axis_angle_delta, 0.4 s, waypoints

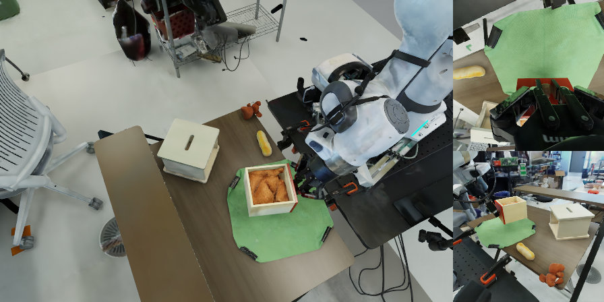R 461 96 102, 34 -11 -93, 28 96 -2, 24. Camera 762 309 842, -19 -47 -86, -92 39 0

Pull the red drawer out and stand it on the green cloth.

position: -2.0 5.2 -1.5; rotation: 0.09 0.08 0.99 10.8; gripper: 0.0
